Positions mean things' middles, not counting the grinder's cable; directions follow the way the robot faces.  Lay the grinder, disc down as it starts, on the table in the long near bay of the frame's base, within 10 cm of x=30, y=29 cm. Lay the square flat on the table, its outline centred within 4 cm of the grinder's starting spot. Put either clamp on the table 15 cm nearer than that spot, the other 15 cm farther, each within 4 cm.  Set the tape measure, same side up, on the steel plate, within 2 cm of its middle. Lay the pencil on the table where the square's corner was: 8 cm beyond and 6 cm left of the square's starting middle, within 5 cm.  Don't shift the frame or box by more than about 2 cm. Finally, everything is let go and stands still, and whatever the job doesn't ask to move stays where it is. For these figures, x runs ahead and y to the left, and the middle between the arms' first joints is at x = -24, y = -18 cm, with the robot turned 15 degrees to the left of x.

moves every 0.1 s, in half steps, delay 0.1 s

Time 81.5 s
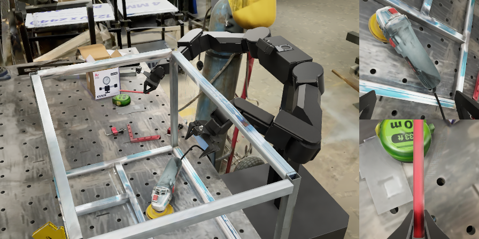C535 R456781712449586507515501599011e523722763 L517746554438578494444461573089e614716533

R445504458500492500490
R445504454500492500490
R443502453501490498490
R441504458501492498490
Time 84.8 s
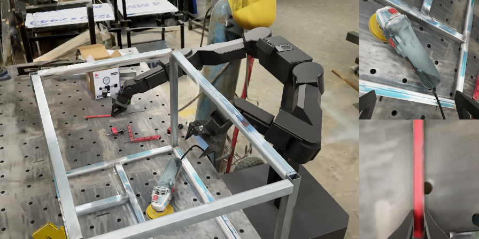C535 R419797684449586494488500599011e510728716 L517746554438578494444461573089e614716533

R502504496
R501502498
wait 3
R503502499500498500517
R502502501500498500517
R501502503500498500514
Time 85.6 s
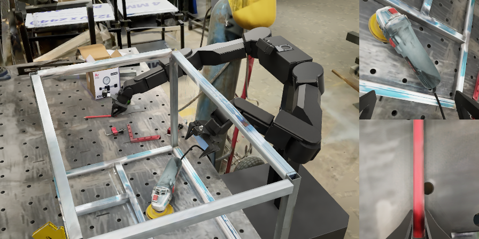C535 R419797683449585493487501599024e510728715 L517746554438578494444461573089e614716533

R499502506
R500502504
R500502504
R501502503
R503482504
R505462503
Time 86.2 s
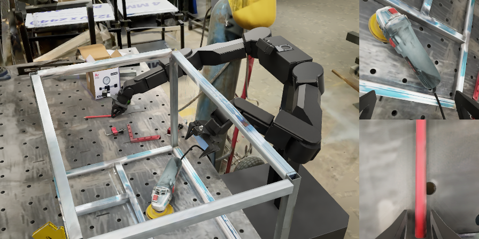C535 R420797683449586493487501599026e510727716 L517746554438578494444461573089e614716533

R507424508499506502540
R505396521500516504540
R502402523499522511540
R506434523500526513540
